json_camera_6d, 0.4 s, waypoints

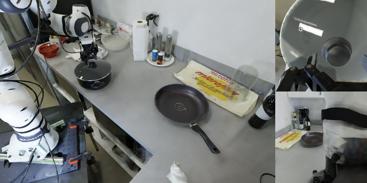R -298 -192 1078, -1 73 69, 46 -61 65, 79. Camera 779, 0 -72 -70
{"arm": {"position": [-0.298, -0.192, 1.078], "rotation": [-0.888, -0.326, 0.325, 0.459, -0.606, 0.649], "gripper": 0.079}}

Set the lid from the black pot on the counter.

{"arm": {"position": [-0.300, -0.182, 1.085], "rotation": [-0.876, -0.337, 0.345, 0.482, -0.612, 0.626], "gripper": 0.079}}
